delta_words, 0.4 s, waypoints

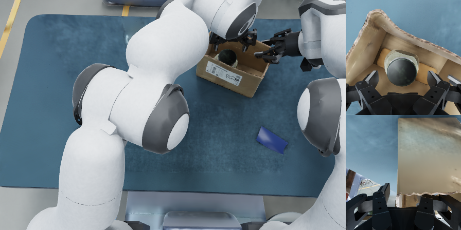R 296 900 600, -62 71 34, -49 -1 -87, 45. L 183 888 595, 0 100 2, 100 0 -6, 85. Camera 1041, -1 93 37, 100 1 0

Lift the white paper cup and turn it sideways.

R right 14 up 28 near 3 tipaway 1 close 1 L left 45 up 32 near 29 tipnear 2 cw 8
